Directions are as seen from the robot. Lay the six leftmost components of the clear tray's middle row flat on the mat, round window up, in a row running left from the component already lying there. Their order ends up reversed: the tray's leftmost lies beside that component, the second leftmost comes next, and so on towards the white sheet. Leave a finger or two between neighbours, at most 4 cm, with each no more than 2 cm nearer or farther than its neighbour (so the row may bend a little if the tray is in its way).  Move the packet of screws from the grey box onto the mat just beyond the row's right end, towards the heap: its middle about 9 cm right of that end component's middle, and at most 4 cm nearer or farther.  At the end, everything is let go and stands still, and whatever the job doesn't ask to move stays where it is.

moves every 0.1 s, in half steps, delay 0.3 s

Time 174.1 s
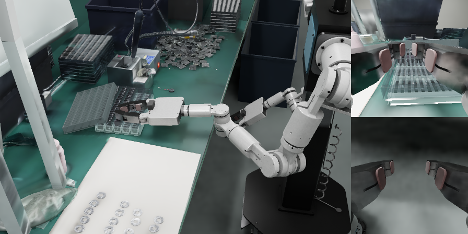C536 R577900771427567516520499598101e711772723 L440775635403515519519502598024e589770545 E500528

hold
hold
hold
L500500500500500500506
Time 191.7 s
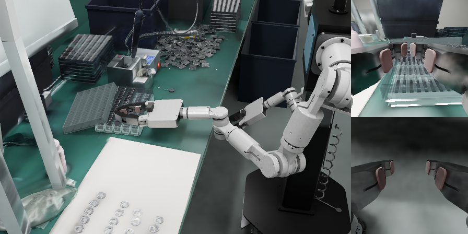C536 R577900771427567516520499598101e711772723 L438777635403515519520503598017e589770544 E500528

hold
hold
hold
hold
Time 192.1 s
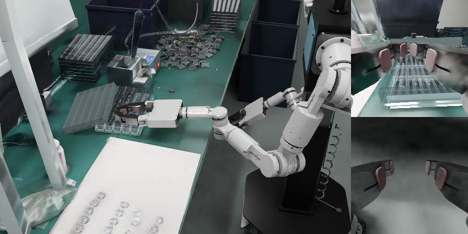C536 R577900771427567516520499598101e711772723 L438777635403515519520503598019e589770545 E500528

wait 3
L500500500500500500508
L498500500500500500508
L500494500
L504488497
L508490498
L510494498
L510496498
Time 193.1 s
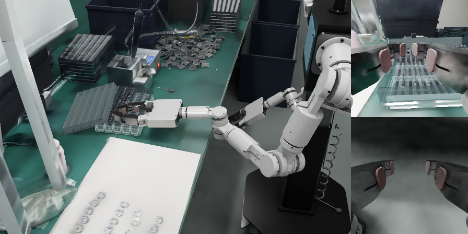C536 R577900771427567516520499598101e711772723 L438777635403515519520503598025e589770544 E500528

L508498498
L506500499
L506500499500500500490
L506498499500500500489
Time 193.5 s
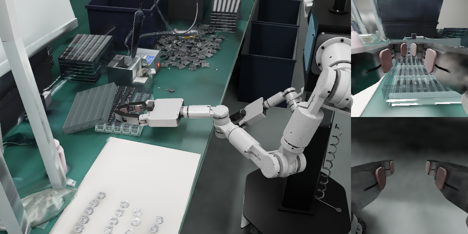C536 R577900771427567516520499598101e711772723 L439776634403515519519503598024e590771544 E500528

L506500499
L506500499
L506500499500500500507
L506500499
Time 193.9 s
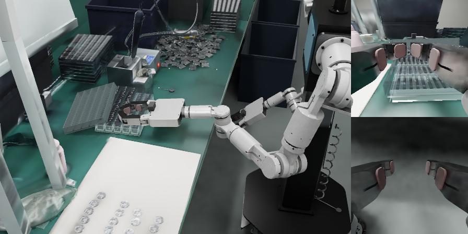C536 R577900771427567516520499598101e711772723 L441776634403515519519502598009e591771544 E500528

L504500499
L502500500
L502502500
L502504500
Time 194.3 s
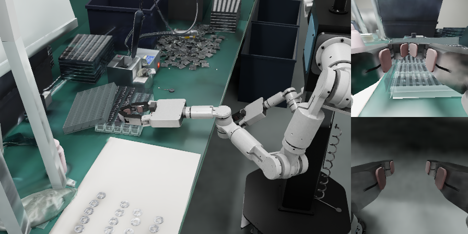C536 R577900771427567516520499598101e711772723 L442777634403515519519502598013e591771543 E500528

L500504500
L500504500
L500504500
L500504500
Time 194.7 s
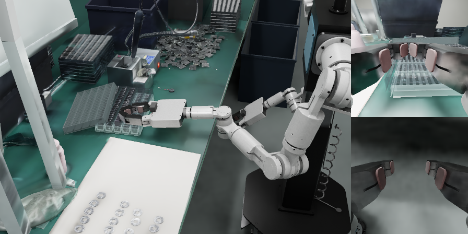C536 R577900771427567516520499598101e711772723 L442776634403515519519502598012e592772543 E500528

hold
hold
hold
hold
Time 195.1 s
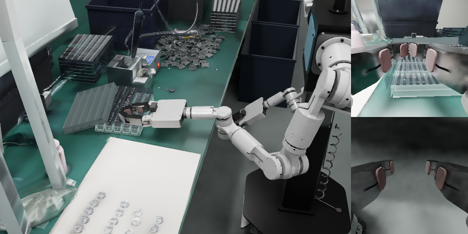C536 R577900771427567516520499598101e711772723 L442777634403515519519503598012e592772543 E500528

L498500500
L496500501
L494498501
L494500501
L494500501
hold
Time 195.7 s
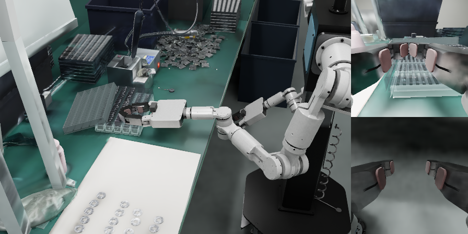C536 R577900771427567516520499598101e711772723 L442777634403515519519503598012e591771543 E500528

hold
hold
hold
hold
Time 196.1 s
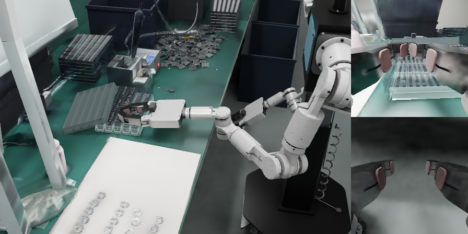C536 R577900771427567516520499598101e711772723 L441777634403514519520503598012e591771543 E500528

L498500500
L496500501
L494500501
hold
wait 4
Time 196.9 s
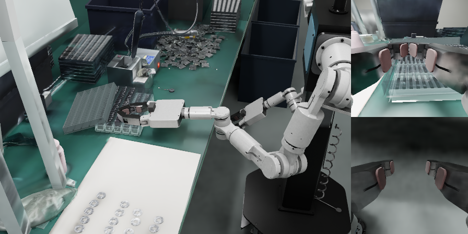C536 R577900771427567515520499598101e710772723 L440777634403514519520503598012e590771544 E500528

L498498500
L496498501
L496500501
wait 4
L498500500
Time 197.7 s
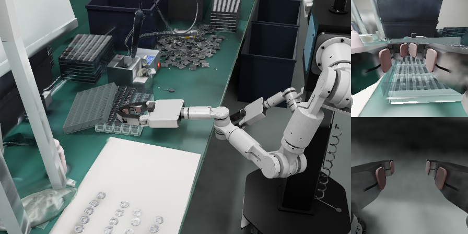C536 R577900771427567515520499598101e710772723 L439777635403514519520503598012e590771544 E500528

L496498501
L496500501
L496500501
hold
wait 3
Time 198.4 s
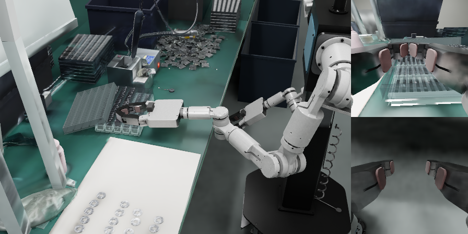C536 R577900771427567515520499598101e710772723 L439777635403514519520503598012e589770544 E500528

hold
L498500500
L496500501
L496498501
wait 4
L498500500
L496500501
hold
L496500501
hold
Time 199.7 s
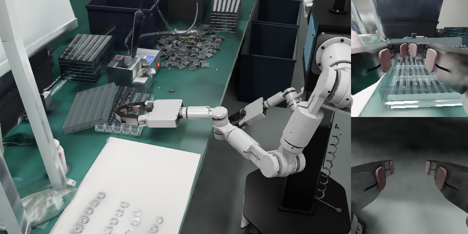C536 R577900771427567515520499598101e710772723 L438777635403515519520503598012e589770544 E500528

hold
hold
hold
L500492500499500494500
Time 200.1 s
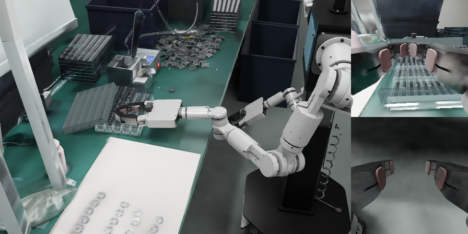C536 R577900771427567515520499598101e710772723 L437777635403515519519503598012e588770545 E500528

L500486502498500488500
L506484501501500494500
L510490498
L509498494
L509498494
L509496496
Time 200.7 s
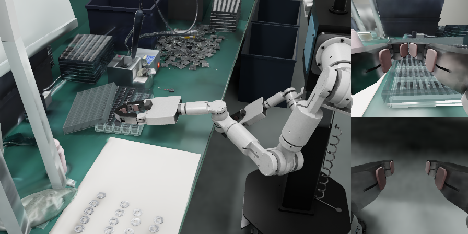C536 R577900771427567515520499598101e710772723 L438776634404520519519502598012e588769546 E500528

L507498496
L505500497
L505502497
L505500497
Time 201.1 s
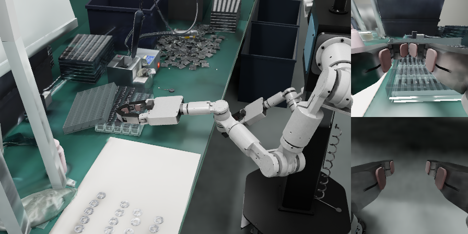C536 R577900771427567515520499598101e710772723 L440775634404520519519502598012e589770545 E500528

L505500497
L505500497
L505500497
L504500497
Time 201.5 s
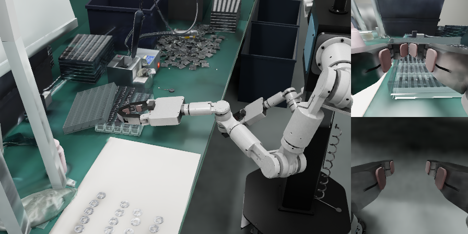C536 R577900771427567515520499598101e710772723 L441776633404520519519502598012e590771544 E500528

L502502500
L502504500
L502504498
L502504500
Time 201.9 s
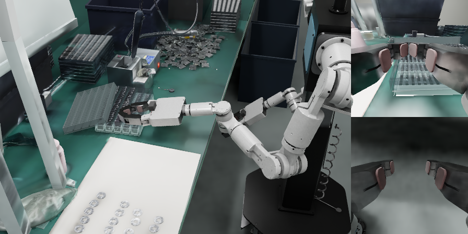C536 R577900771427567515520499598101e710772723 L442776632404520519519502598012e591771543 E500528

L500504500
L498504500
L500504500
hold
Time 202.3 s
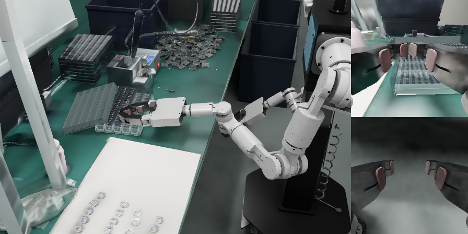C536 R577900771427567515520499598101e710772723 L442777632404520518519502598012e591771543 E500528

hold
hold
hold
L498500500
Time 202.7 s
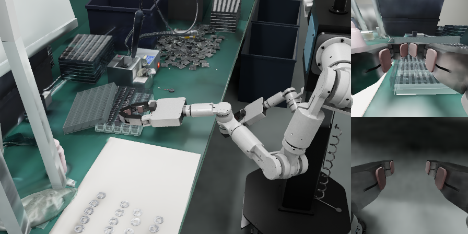C536 R577900771427567515520499598101e710772723 L442777632404520518519502598012e591771543 E500528

L494500501
L496500501
L498500500
L496500501
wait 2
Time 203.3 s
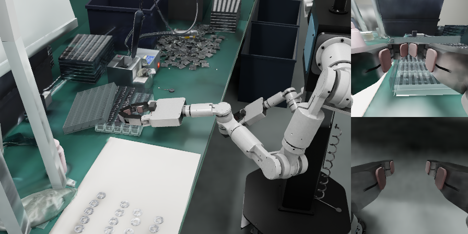C536 R577900771427567515520499598101e710772723 L442777633404520519519503598012e591771543 E500528

hold
hold
L498500500
hold
L496500501
L496500501
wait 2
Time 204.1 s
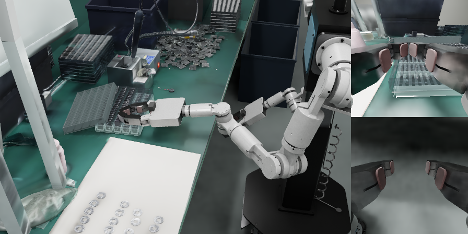C536 R577900771427567515520499598101e710772723 L441777633404520519519503598012e590771543 E500528

hold
hold
L498498500
L496498501
L496500501
L496500501
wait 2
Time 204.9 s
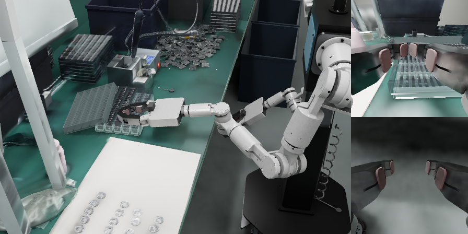C536 R577900771427567515520499598101e710772723 L440777633404520519519503598012e590771543 E500528

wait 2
L498500500
hold
L496500501
L496500501
hold
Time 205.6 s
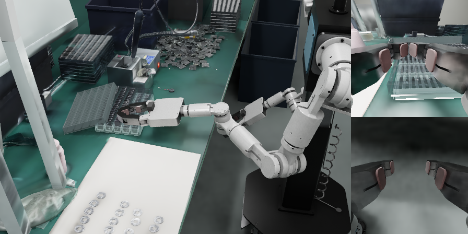C536 R577900771427567515520499598101e710772723 L440777633404520519520503598012e589770544 E500528

hold
hold
hold
L498500500
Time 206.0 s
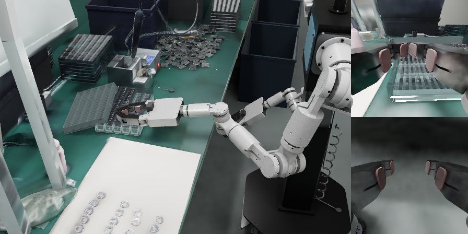C536 R577900771427567515520499598101e710772723 L439777633404520519519503598012e589770544 E500528

L496500501
hold
L496498501
hold
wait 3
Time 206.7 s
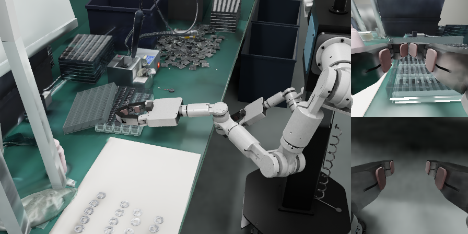C536 R577900771427567515520499598101e710772723 L439777633404520519519503598012e589770544 E500528

hold
L498500500
L496500501
L496500501
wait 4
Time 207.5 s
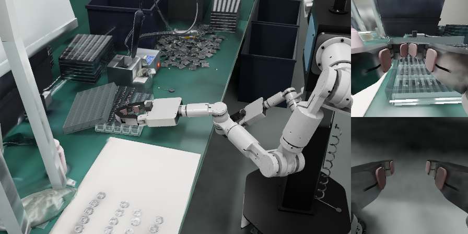C536 R577900771427567515520499598101e710772723 L438777633404520519519503598012e588770544 E500528

L500494498
L500490498
L500486502
L503484505
L503490505
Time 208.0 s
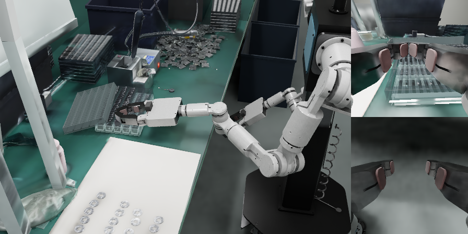C536 R577900771427567515520499598101e710772723 L438777633404520519520502598012e588770544 E500528

L503496505
L503500505
L501498504498500500506
L500498502498500500506
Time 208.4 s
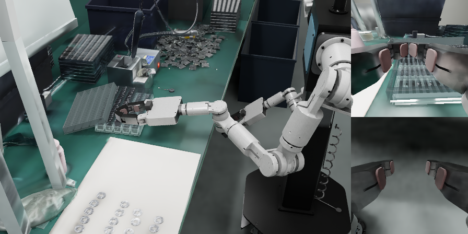C536 R577900771427567515520499598101e710772723 L438776634404521518519502598012e588770545 E500528

hold
hold
hold
hold
